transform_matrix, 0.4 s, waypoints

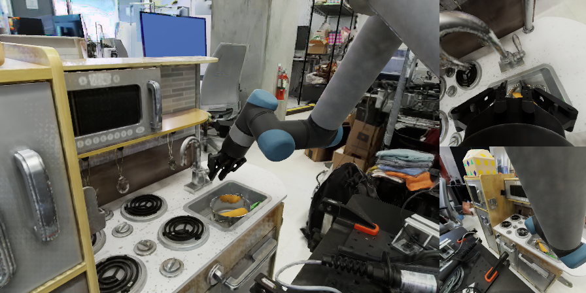R 726 -198 80, 45 8 -89, -28 -93 -22, 30. Camera 223 390 473, 60 -71 -36, -75 -66 4
matrix: 0.849 -0.277 0.450 0.726 -0.347 -0.935 0.078 -0.198 0.399 -0.222 -0.890 0.080; gripper: 0.030

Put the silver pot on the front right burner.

matrix: 0.786 -0.552 0.280 0.686 -0.457 -0.823 -0.339 -0.127 0.418 0.139 -0.898 0.048
